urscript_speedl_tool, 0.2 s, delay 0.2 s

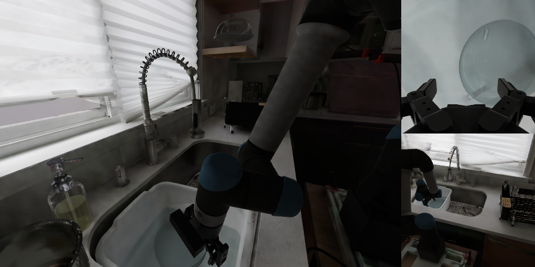R -8 450 309, -15 97 17, -64 -23 74, 85. Camera 368, -1 35 94, 100 2 0

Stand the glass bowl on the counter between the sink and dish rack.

speedl(in_tool([0.002, 0.001, -0.002, 0.00, 0.01, 0.02]), a=5)
rq_move(0)
